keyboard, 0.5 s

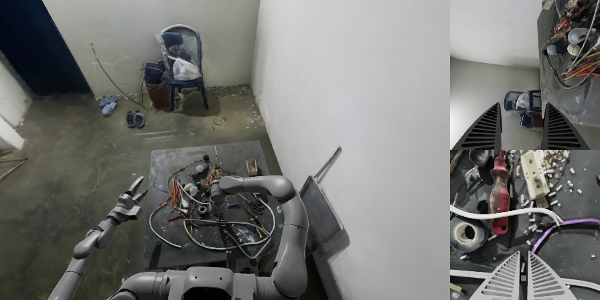R -21 1263 522, 0 100 4, 100 -1 7, 11. L -427 1060 608, 31 22 93, 5 97 -25, 79. Camera 1281, 1 78 63, 100 -1 0

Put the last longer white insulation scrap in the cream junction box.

R> f1
